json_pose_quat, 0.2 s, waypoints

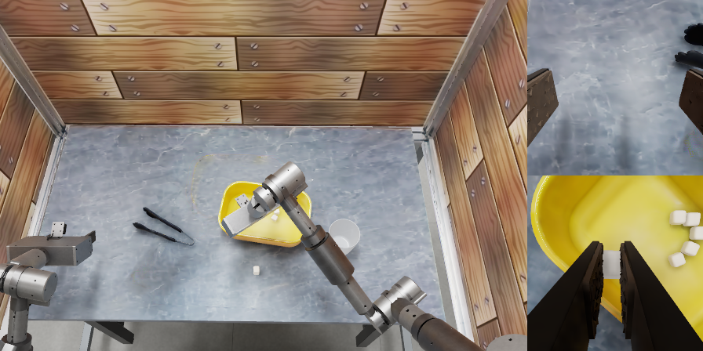R 440 12 105, 26 15 -95, 56 -83 2, 9. L 373 437 146, 59 -1 -81, 0 -100 1, 78. Camera -34 -44 1188, 49 1 -87, 1 -100 -1
{"right": {"position": [0.440, 0.012, 0.105], "rotation": [0.035, -0.943, -0.293, -0.151], "gripper": 0.009}, "left": {"position": [0.373, 0.437, 0.146], "rotation": [0.006, 0.951, 0.000, 0.309], "gripper": 0.078}}

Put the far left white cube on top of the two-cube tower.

{"right": {"position": [0.389, -0.010, 0.108], "rotation": [0.058, -0.869, -0.473, -0.130], "gripper": 0.004}, "left": {"position": [0.373, 0.440, 0.145]}}
